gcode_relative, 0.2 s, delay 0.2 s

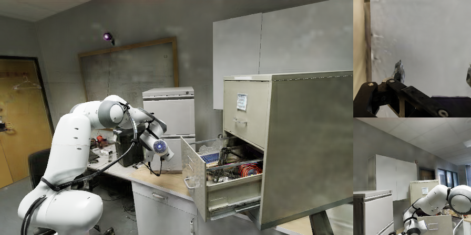R 732 180 258, 71 52 -48, 39 27 88, 88. Camera -173 -562 784, 81 54 -23, 55 -84 -5

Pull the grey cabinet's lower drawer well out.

G91 G1 X4.9 Y-0.9 Z6.2 A1.0 B-1.4 C-1.3 S87.6
